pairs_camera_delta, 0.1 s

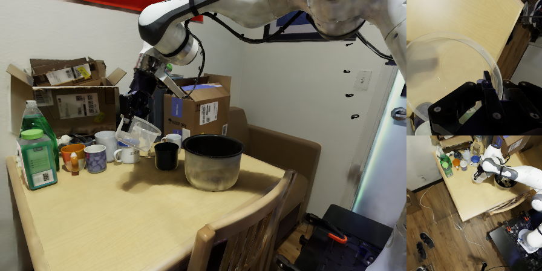R -226 -23 653, -33 94 -10, -27 -20 -94, 8. Camera 456, 6 -94 -33

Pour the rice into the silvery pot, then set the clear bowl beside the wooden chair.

position x=-51 y=+65 z=-7 rotation rx=+18.4 ry=-0.7 rz=-9.8 grip=-8
